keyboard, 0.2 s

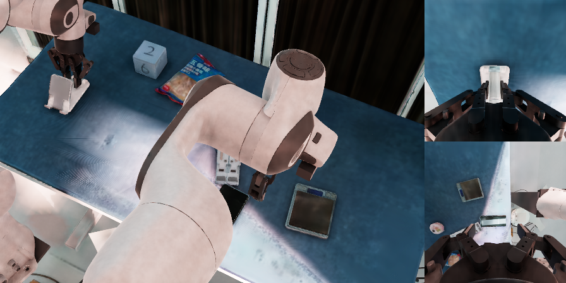R 114 893 493, -4 100 -1, -51 -3 -86, 85. L -383 1148 944, -11 97 -24, 91 0 -40, 22. Camera 1193, 0 84 54, 100 0 0

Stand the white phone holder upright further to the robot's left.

L> z40
